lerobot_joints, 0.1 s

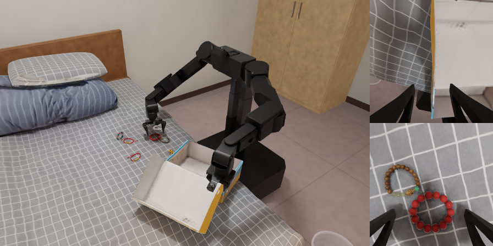R joints -33 35 43 -75 -38 52 57, 432 -186 37, 10 37 -92, 97 -24 1, 98. L joints 81 -54 -88 50 95 21 -84, 510 531 237, -3 -7 -100, 44 -90 5, 49. Camera 1067 1112 1097, -46 -69 -56, -83 55 0
{"right_j1.pos": -33.0, "right_j2.pos": 35.1, "right_j3.pos": 42.5, "right_j4.pos": -75.4, "right_j5.pos": -38.2, "right_j6.pos": 52.2, "right_j7.pos": 57.4, "right_grip.pos": 98, "left_j1.pos": 81.4, "left_j2.pos": -54.4, "left_j3.pos": -88.4, "left_j4.pos": 49.9, "left_j5.pos": 95.4, "left_j6.pos": 20.8, "left_j7.pos": -84.3, "left_grip.pos": 49}

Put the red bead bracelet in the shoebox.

{"right_j1.pos": -32.8, "right_j2.pos": 34.9, "right_j3.pos": 42.7, "right_j4.pos": -74.2, "right_j5.pos": -37.1, "right_j6.pos": 52.7, "right_j7.pos": 56.5, "right_grip.pos": 99, "left_j1.pos": 81.4, "left_j2.pos": -54.4, "left_j3.pos": -88.4, "left_j4.pos": 49.9, "left_j5.pos": 95.4, "left_j6.pos": 20.8, "left_j7.pos": -84.3, "left_grip.pos": 50}
